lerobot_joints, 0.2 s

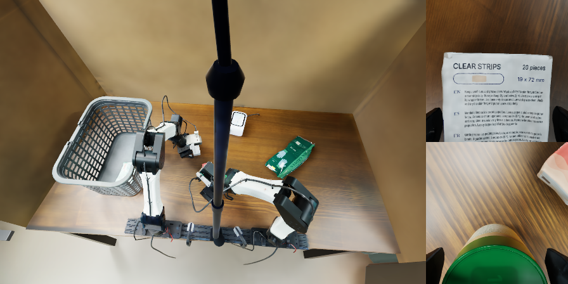R joints 58 92 53 -31 0 0, 180 37 67, 18 29 -94, 84 -54 -1, 88. L joints -2 122 80 -41 23 69, 411 167 21, 11 -40 -91, -96 -27 1, 84. Camera -147 15 979, 54 3 -84, 8 -100 1
{"right_j1.pos": 58.1, "right_j2.pos": 92.2, "right_j3.pos": 52.7, "right_j4.pos": -31.1, "right_j5.pos": 0.1, "right_j6.pos": 0.5, "right_grip.pos": 86, "left_j1.pos": -1.9, "left_j2.pos": 122.1, "left_j3.pos": 80.3, "left_j4.pos": -41.4, "left_j5.pos": 23.0, "left_j6.pos": 69.5, "left_grip.pos": 82}

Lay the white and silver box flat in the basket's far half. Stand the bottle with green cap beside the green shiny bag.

{"right_j1.pos": 57.9, "right_j2.pos": 94.0, "right_j3.pos": 51.1, "right_j4.pos": -31.2, "right_j5.pos": -0.2, "right_j6.pos": -0.1, "right_grip.pos": 80, "left_j1.pos": -1.4, "left_j2.pos": 122.1, "left_j3.pos": 79.4, "left_j4.pos": -40.6, "left_j5.pos": 23.1, "left_j6.pos": 70.0, "left_grip.pos": 76}
